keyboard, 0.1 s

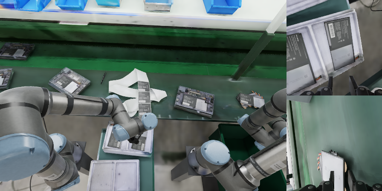R 842 939 505, 26 55 79, -17 83 -53, 26. L -60 934 358, -35 91 24, -85 -41 34, 29. Camera 975, 2 84 54, 100 -3 0

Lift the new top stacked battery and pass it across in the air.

R> d1 w4 L> d20 r16 w6 i1 e7
